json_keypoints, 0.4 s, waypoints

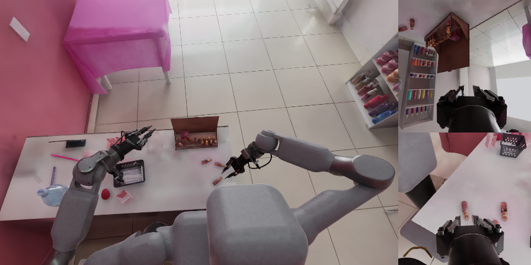R 271 -76 43, -31 58 -75, 88 48 1, 27. L 445 251 279, 71 -63 -31, 67 74 2, 21. Camera 52 53 1045, 43 -1 -90, -5 -100 -1
{"right": {"points": [308.3, -146.1, 132.5, 250.1, -87.4, 42.4, 291.4, -64.6, 42.9]}, "left": {"points": [359.9, 327.4, 315.8, 458.5, 266.3, 279.0, 431.1, 236.1, 278.3]}}

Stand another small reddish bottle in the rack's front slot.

{"right": {"points": [320.2, -142.0, 123.2, 254.2, -87.6, 35.9, 292.1, -61.1, 36.0]}, "left": {"points": [360.3, 327.1, 316.2, 458.6, 266.1, 278.5, 431.5, 236.2, 277.7]}}
